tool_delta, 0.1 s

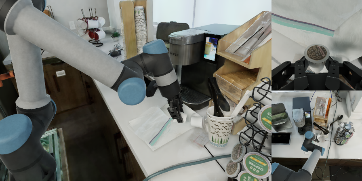R 139 424 535, 32 94 -12, 35 0 94, 32. Camera 488, -4 48 87, 100 8 0

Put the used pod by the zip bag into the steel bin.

R514565432500501500468
